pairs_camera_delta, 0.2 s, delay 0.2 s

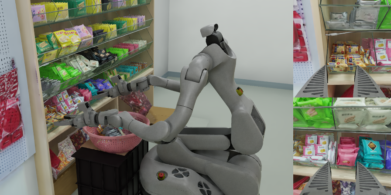R -327 -14 2202, -91 21 37, 28 -34 89, 78. L -474 128 1874, -90 7 42, 38 -31 87, 84. Base. Camera 858, 0 -94 -34

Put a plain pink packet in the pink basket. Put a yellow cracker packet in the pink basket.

R: position x=-21 y=-12 z=+19 rotation rx=-1.0 ry=+1.2 rz=+1.3 grip=+1 | L: rotation rx=+0.0 ry=+0.0 rz=+0.0 grip=+1 | base forward=+0 left=+0 turn_left=+0.0
